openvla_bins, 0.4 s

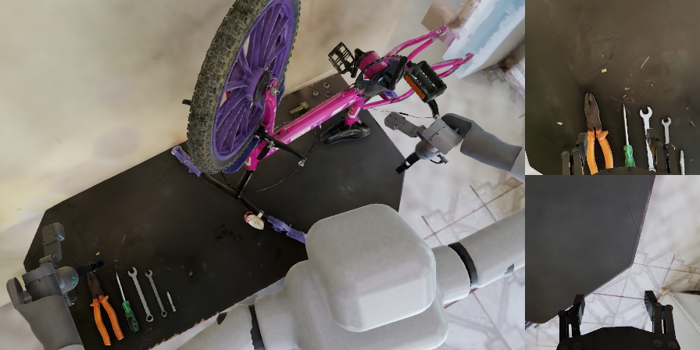R 453 -44 1196, 5 20 98, 72 -69 11, 72. L -479 257 1047, -10 9 99, 92 -37 12, 72. Camera 1221, -3 -31 -95

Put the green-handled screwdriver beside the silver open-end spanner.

128 128 128 128 128 128 254 128 129 128 128 128 127 254
